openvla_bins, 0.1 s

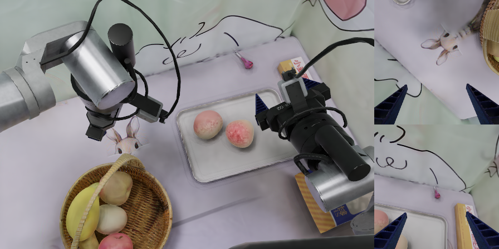R 203 -84 762, -25 -64 73, 89 -44 -8, 93. L -168 -27 762, -7 24 97, -31 92 -25, 94. Camera 866, 0 -39 -92

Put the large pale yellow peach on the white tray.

124 131 127 128 133 121 228 118 131 123 128 127 128 231
